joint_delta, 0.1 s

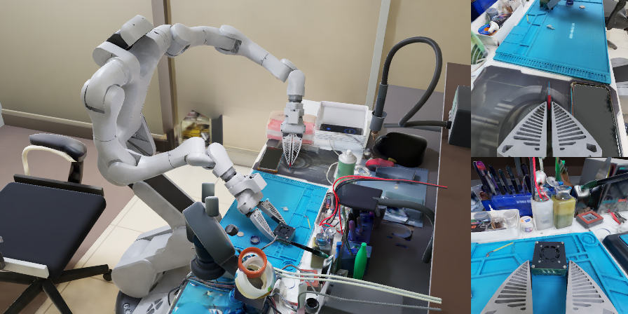R joints -77 3 -13 -123 24 -62 -43, 569 -166 31, 75 -15 -65, -19 -98 1, 69. L joints 23 73 65 -88 -30 10 -60, 502 260 23, 12 -56 -82, -98 -21 0, 5. Camera 887 -1467 1244, -28 78 -56, 94 34 0

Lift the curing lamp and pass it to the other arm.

R512515508468510450485484 L500500500500500500500520
